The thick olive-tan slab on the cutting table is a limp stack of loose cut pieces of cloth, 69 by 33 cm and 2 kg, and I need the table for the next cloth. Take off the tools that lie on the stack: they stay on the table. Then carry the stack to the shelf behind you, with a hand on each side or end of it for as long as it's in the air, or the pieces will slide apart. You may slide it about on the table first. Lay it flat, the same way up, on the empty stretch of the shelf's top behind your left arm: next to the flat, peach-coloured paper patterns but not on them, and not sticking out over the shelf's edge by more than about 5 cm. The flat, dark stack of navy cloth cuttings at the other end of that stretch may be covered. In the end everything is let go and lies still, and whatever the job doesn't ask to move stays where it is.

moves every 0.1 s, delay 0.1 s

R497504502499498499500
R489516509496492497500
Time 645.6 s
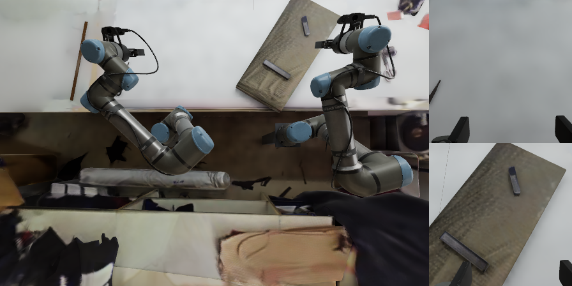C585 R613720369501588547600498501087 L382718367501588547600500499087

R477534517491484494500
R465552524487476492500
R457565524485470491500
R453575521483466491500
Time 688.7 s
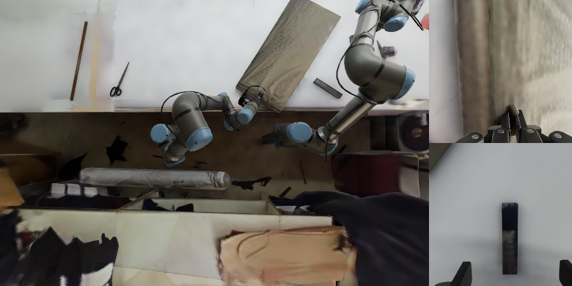C585 R705797422500600500598500518087 L551808337538570560538429559010

R483499506498498505500 L487498502499503501490
R483499506498498505500 L487497502499503501490
R483499506498498505500 L488497502
R483500505498497505500 L488497502499503501490
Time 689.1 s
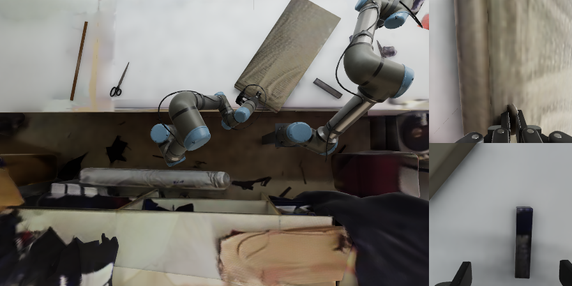C585 R700797424494600497598506520087 L547808338539572558541430559010

R487500504499498504500 L491497502
R487500505499498504500 L489498502499503500490
R487500505499498505500 L487499503499503500490
R484499506498498505500 L483500504499504501490
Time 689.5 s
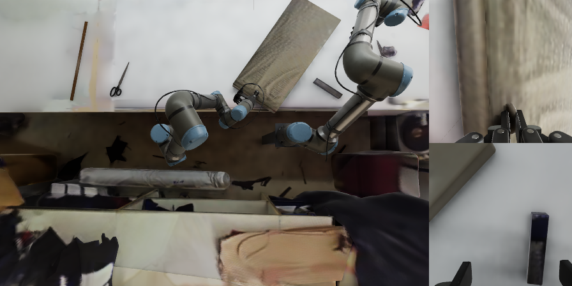C585 R696797425489599496597511522087 L544807338540572556543431558010

R484499505498498505500 L484499504499504501490
R484499505498498505500 L484499503499503501490
R485500505498497505500 L483500503499503501490
R486500506499498504500 L484500503499503501490
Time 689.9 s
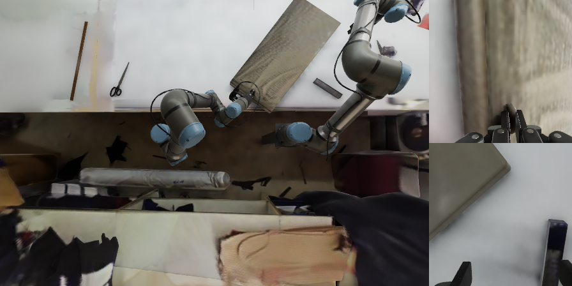C585 R690796427482598493595519524087 L537807340542574553546432557010

R485500506499498504500 L484500504499504501490
R484499505499498505500 L485499504499504500490
R484499505498497505500 L484499505499504501490
R484499505498498505500 L484499504499503501490
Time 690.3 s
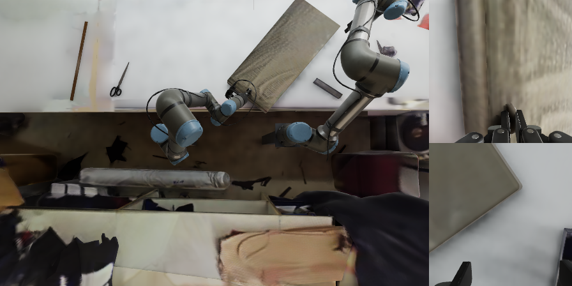C585 R684796429477597490593525526087 L532807341544575550550433556010

R484500506498498505500 L484499504499503501490
R484500506498498505500 L483500504499503500490
R486500505498498505500 L485499505499503500490
R486499505498498505500 L485500505499503501490
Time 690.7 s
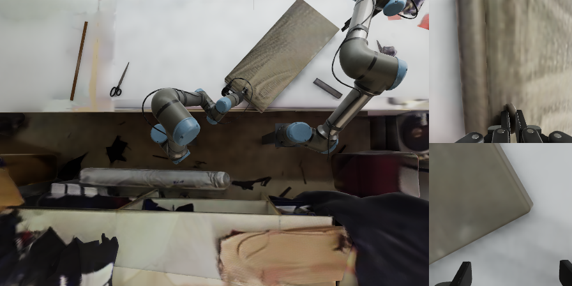C585 R679796430472595488591531528087 L527807343545576547552435555010

R485499505499498505500 L485499505499504501490
R484500506499497505500 L483500505500504501490
R484500505499498505500 L484499505500504501490
R484500505498498505500 L484500505499503501490
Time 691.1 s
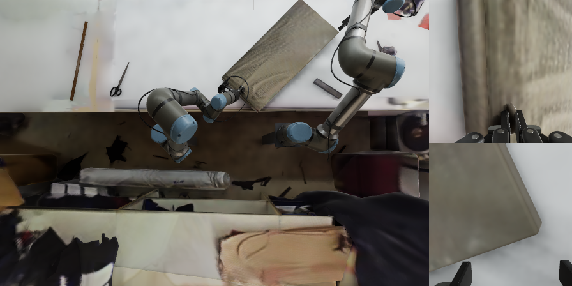C585 R674796432466593485588537530087 L521807345547577544556436552009

R484499505498498505500 L484499505499503501490
R485499505498497504500 L485500504499503501490
R485499505499498504500 L485499504499503501490
R485500505498498505500 L485500505499504501490
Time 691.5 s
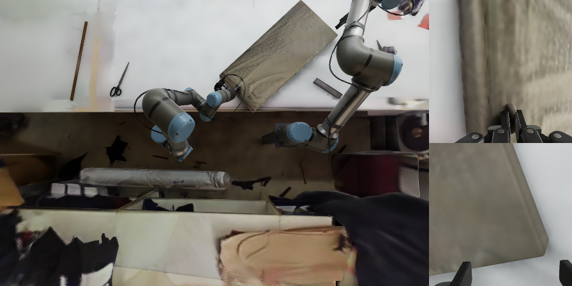C585 R668796434461590482585543531087 L515807346547578542559437551009

R484500506498498505500 L484500506499504501490
R484500506498498505500 L484500506499504501490
R484499505499498505500 L484499506499503501490
R485499505499498505500 L484500505499503501490
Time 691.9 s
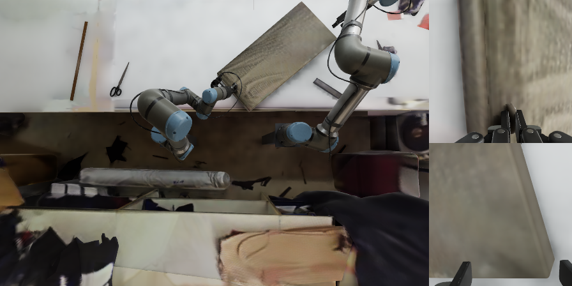C585 R663796435456587479581549532087 L510807348548579538562438549009

R486499505498497505500 L486500505500503501490
R485500505498498504500 L485500505499503501490
R485500505498498505500 L485499506499503501490
R484500505499498505500 L484499507499503501490
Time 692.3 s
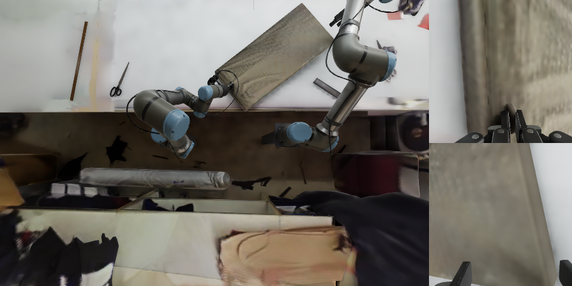C585 R658795437451584475577554533087 L504807350549580536564439547009

R484500505498497505500 L485500507500504501490
R484499505498498505500 L485500506500504501490
R485499505498498504500 L486500505499503501490
R487500505499498504500 L487499505499502501490
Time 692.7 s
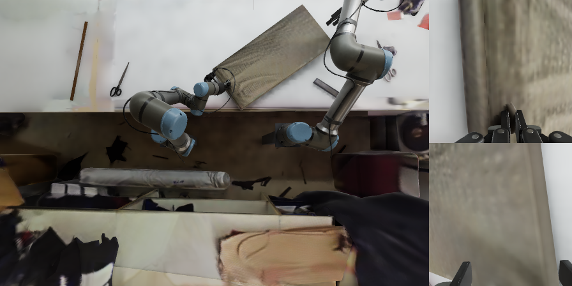C585 R652795439447580472573560534087 L499807353549580533567441544009

R490500504499498503500 L490500504
R491500503499499503500 L492500504500502500490
R491500503499499503500 L493500503
R490500503499499503500 L493499503500502500490
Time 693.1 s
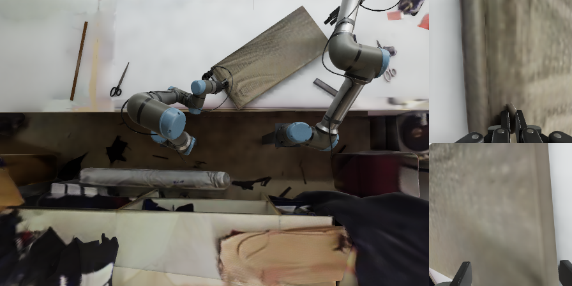C585 R649795440444578470570563534087 L496807354550581532569441543010

R491500503499499503500 L493499502
R492499503 L494500503500501501490
R492500503500499502500 L494500502
R493500503500499502500 L495500502499501501490
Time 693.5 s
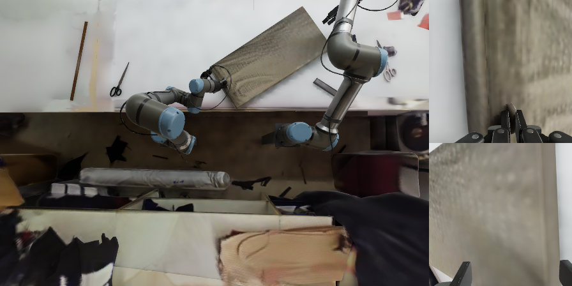C585 R646795441442575469567566534087 L493807355550581531570442542010

R494500502499499502500 L495499503
R495500502499499502500 L496499502500502500490
R495500502 L497499502
R495500502 L497499502
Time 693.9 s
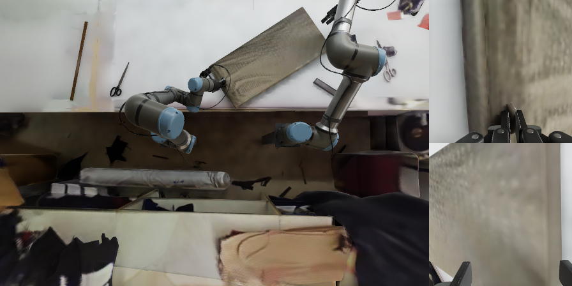C585 R644795441441574467565567534087 L492807356550582529570442541010

R495500501500499501500 L497500502
R496500501 L497500502
R496500501500499502500 L497500501
R496500502 L498499501
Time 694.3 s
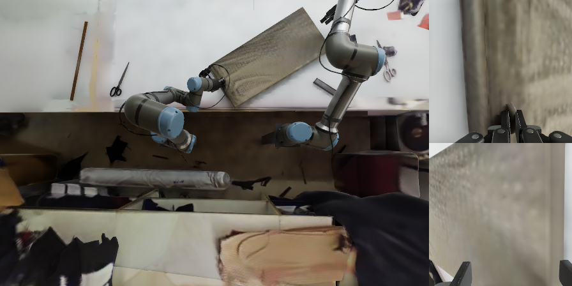C585 R643795442440573467564568535087 L491807357550582529571442541009

R496500502 L497499501499501500490
R497500501499500501500 L498499501
R497500501 L498499501
R497500501 L498499501
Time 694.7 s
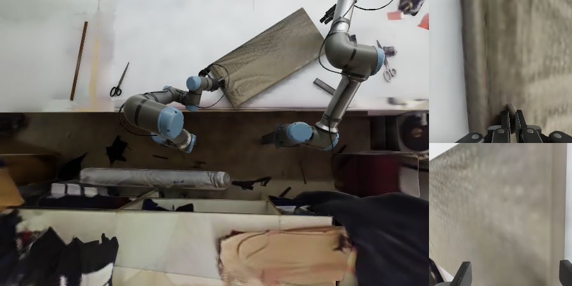C585 R642795442439572466563569534087 L490807357550582528571443541009

R496500501 L497499502
R496500502500499501500 L497500501
R496500501 L498500501500501501490
R497499502 L498500501
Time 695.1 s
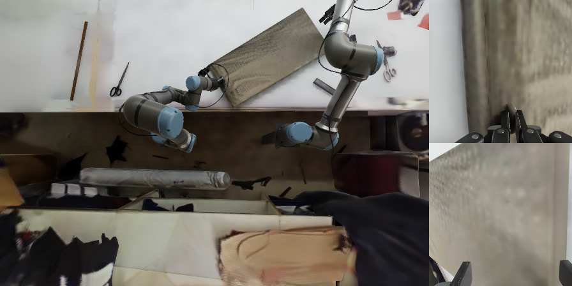C585 R641795442439571466562570534087 L490807357550582528571443540010

R497500500
R499498501
hold
R499498501
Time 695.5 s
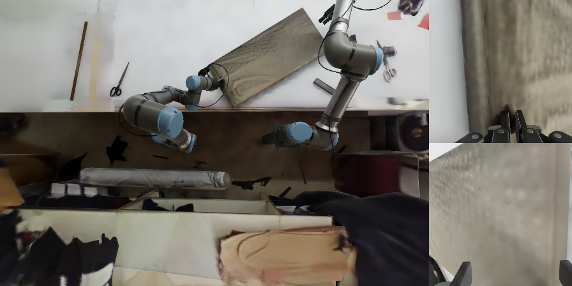C585 R640795442439571465562570535087 L489807357550582528572443540010

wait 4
R496514501
R487540500500499501500
R484551498500498501500
R489534498
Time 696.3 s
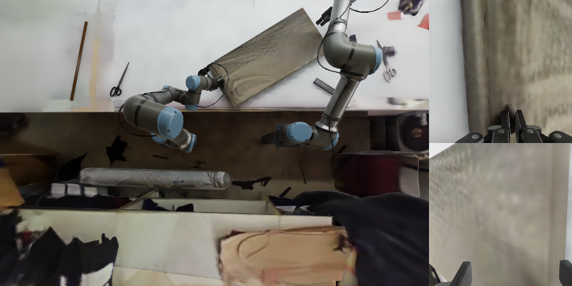C585 R637803443439571465561571535087 L489807357550582528572443540009

R497512499
R500503499
R500502499
R500502499
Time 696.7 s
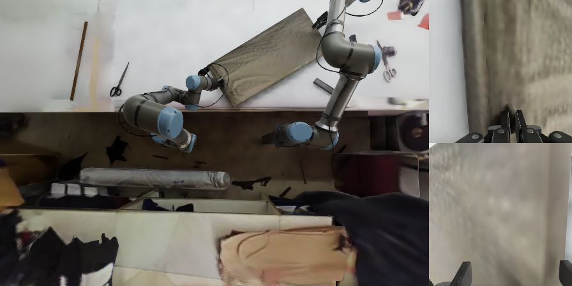C585 R635808442439571465561571536087 L489807357550582528572443540009

hold
hold
R500501500499500500460
R500501500499500500460
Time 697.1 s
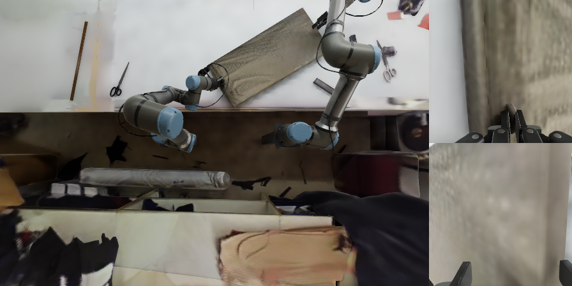C585 R635808442439571465561571536086 L489807357550582528572443540009

R500501500500500500460
R500501500500500500460
R500500500500500500460
R500498501500500500460
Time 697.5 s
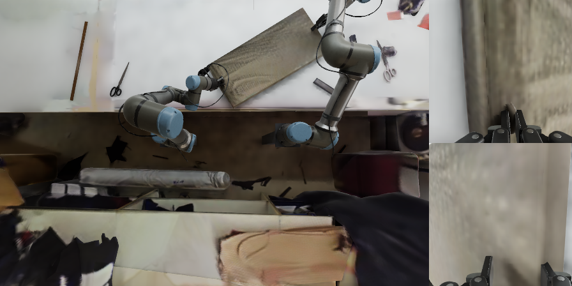C585 R635809442439570464561571536046 L489807357550582528572443540009

R500501500500500500468
R499500499500500500483
R499501499500500500489
R499500499500500500490
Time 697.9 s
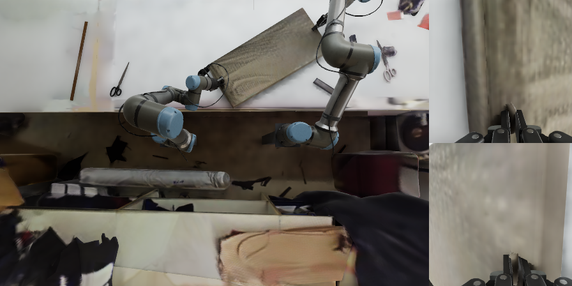C585 R636809442439571464561571536010 L489807357550582528572443540009

R499499500499500500490
hold
hold
hold
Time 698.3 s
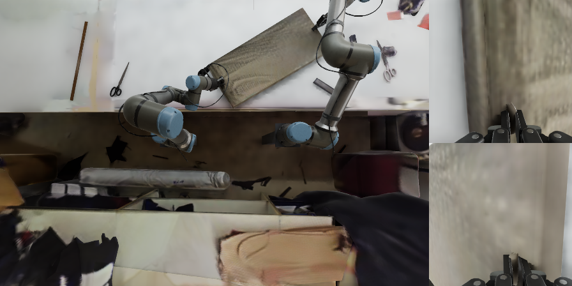C585 R636808442439571464561571536010 L489807358550582528572443540009

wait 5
R497494499 L502494501
R495488497 L504489502
R494483496501500500490 L506485503
R492483496 L508485504
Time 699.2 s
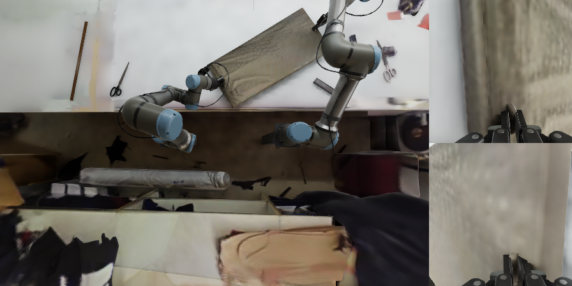C585 R635806442439571464561570536010 L489805358549583528572443540010

R491484497 L508484504500499499490
R490484497499500500490 L508484504
R489483496 L508484504
R489483495500500499490 L508485504
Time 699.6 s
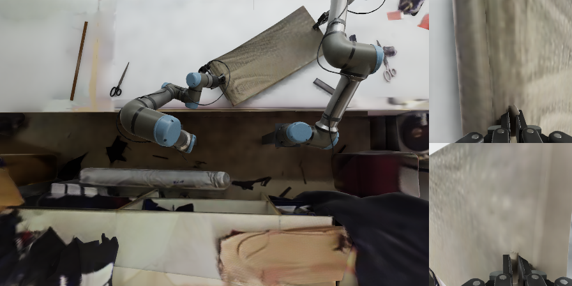C585 R634801441440572465562570536011 L491800359549582528571443541010

R491489496 L506490503
R493489497 L508491504
R500500500500500500490 L500500500
R500500500500500500490 L500500500
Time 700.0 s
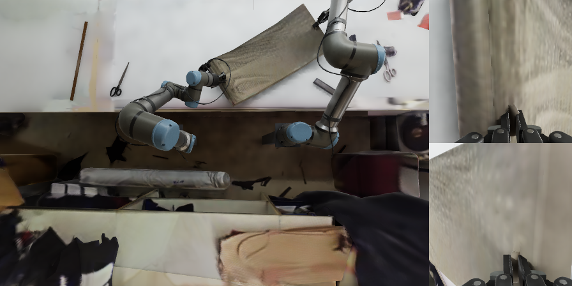C585 R632797440440572466562569537010 L492796360549582528571443541010

R502507501500500500490 L496508498
R501504501499500500490 L501506500
R500505501 L499503498
R499502500 L498505498
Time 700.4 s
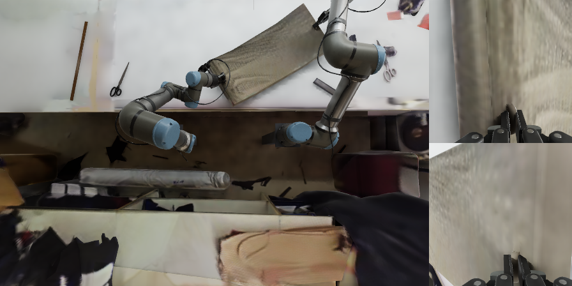C585 R633798440440573466563569537009 L491798359550582528571443541010

L498505498
L499504498
hold
hold
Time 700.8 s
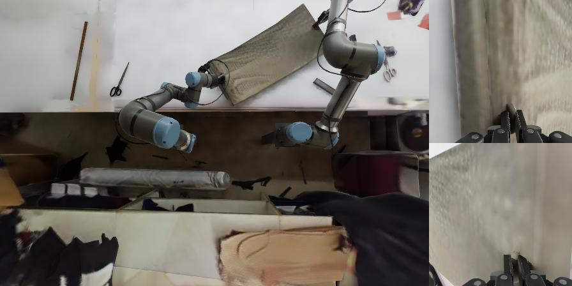C585 R633798440440573466563569537009 L491799359550582528571443541010

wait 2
R498495499 L502495500
R497490498 L503489501
R496484498500500499490 L504484501
R496482498 L504484501
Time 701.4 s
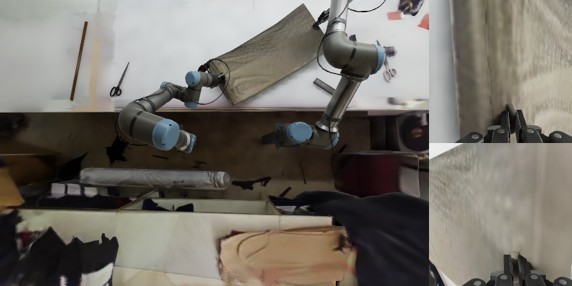C585 R632796440440572465563569536009 L491797359550582528571443541010

R497482499 L504484501
R497483498 L504484502
R497482499501500499490 L504483502
R496482498 L504483502
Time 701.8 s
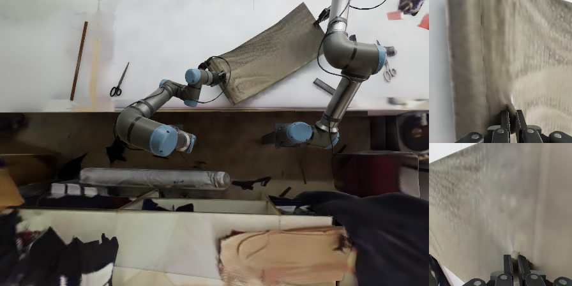C585 R631790439441573466563568537009 L492791360550582528571443541010

R498488499 L503489501
R498488499 L503490501
R497486499 L504489502
R496481498501500499490 L506484503
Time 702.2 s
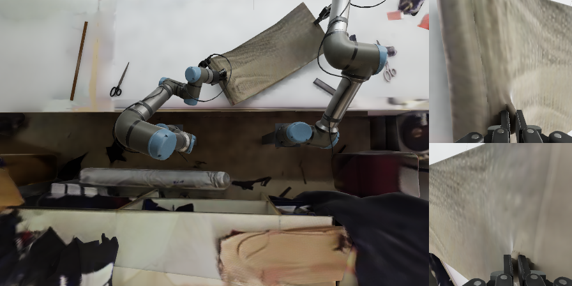C585 R629787439441573466564568537009 L493786360550582528571443541010

R496481498 L506485503
R496481498 L506484502
R496482497501500499490 L506485502
R496482497 L506484503
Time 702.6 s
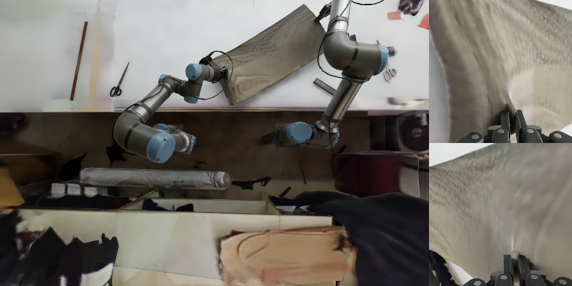C585 R627781438442574466564567537010 L495781361550582528571443541010

R496482498 L505485503
R495483498 L506484503
R494482497501501499490 L506485503
R494481497 L508485504
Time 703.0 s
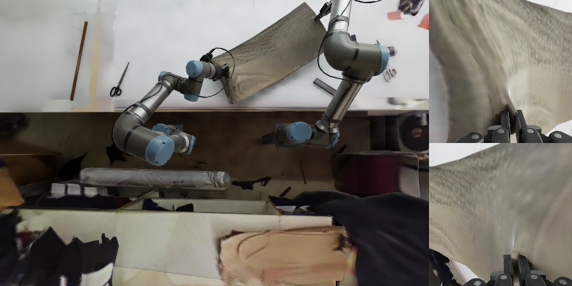C585 R626777437442574466564567537010 L497776362550582528571443541010

R495482497 L507485504
R494482497 L508484504
R494482497501500499490 L507485504
R494482497 L507484504
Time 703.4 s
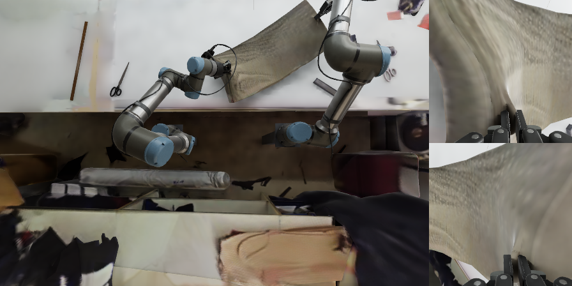C585 R623770435443575467565566537010 L500770364550582528571443541010

R495483497 L507485503
R495483496 L507485503
R494482497 L507485503
R494481497501500499490 L507484504
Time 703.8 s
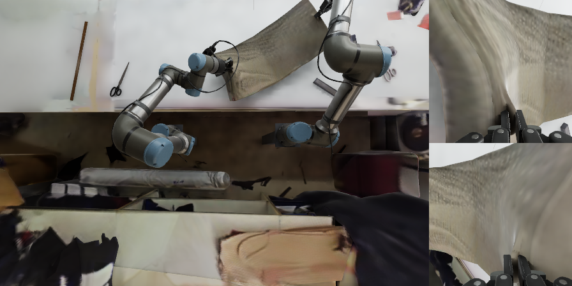C585 R621766434443575467566566537010 L502766365550582528571443541010

R494482497 L508484504
R494481497 L508484504
R494482497 L507485504
R494481497501500499490 L507485504
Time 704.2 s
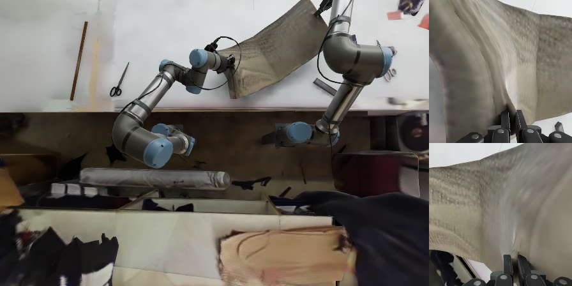C585 R618760432444576467566565538010 L505760367550582528571443541010

R494482497 L507486504
R494482497 L507486503
R495482497 L507485503
R494481497502500499490 L507484503
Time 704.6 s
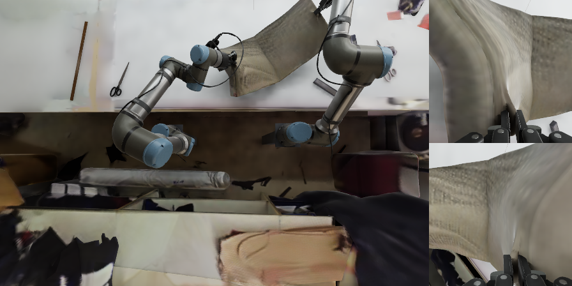C585 R616755431445576467566565538010 L507755368550582528571443541010

R494481497 L507485504
R494481496 L507485504
R495482496 L507485504
R495481497 L507484504
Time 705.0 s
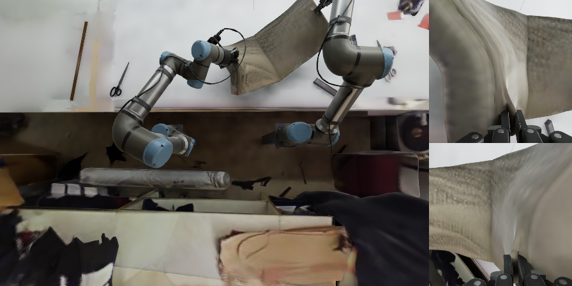C585 R614749430445577468567564538010 L509749369550582528571443541010

R494482497 L507485503
R494483496 L506486501
R493483494 L505487499
R493484493501500499490 L504487498
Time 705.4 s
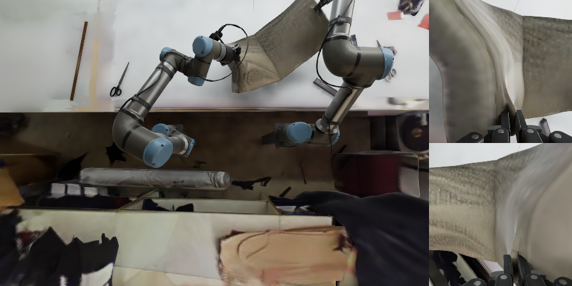C585 R611744428445577468567564539010 L511744370550582528571443541010

R492484492 L504485498
R492485492 L504486497501499500490
R493484493 L504486498
R492485493 L504486497
